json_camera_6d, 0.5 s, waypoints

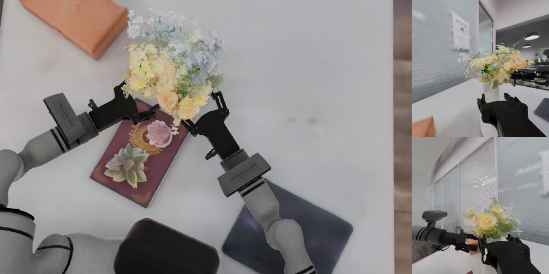R -20 -75 1117, -53 -83 15, 85 -52 10, 64. L -124 -93 1173, 84 -48 27, 53 84 -15, 64. Camera 1344, 0 -18 -98
{"right": {"position": [-0.020, -0.075, 1.117], "rotation": [0.004, -0.175, -0.985, 0.847, -0.523, 0.096], "gripper": 0.064}, "left": {"position": [-0.124, -0.093, 1.173], "rotation": [0.150, -0.270, -0.951, 0.526, 0.836, -0.155], "gripper": 0.064}}

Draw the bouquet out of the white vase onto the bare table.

{"right": {"position": [-0.054, -0.128, 1.128], "rotation": [-0.006, -0.185, -0.983, 0.846, -0.524, 0.094], "gripper": 0.064}, "left": {"position": [-0.080, -0.118, 1.186], "rotation": [0.154, -0.266, -0.952, 0.530, 0.835, -0.148], "gripper": 0.064}}
